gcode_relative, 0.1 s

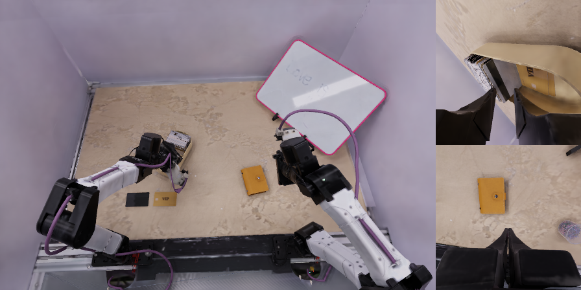R 206 -227 180, 58 9 -81, 15 -99 -1, 0. L 366 153 57, 48 -42 -77, -51 58 -64, 30. Camera -86 -27 938, 47 0 -88, -4 -100 -2

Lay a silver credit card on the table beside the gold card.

T2 G91 G1 X0.7 Y0.2 Z0.6 A0.0 B0.2 C-0.1 S25.0
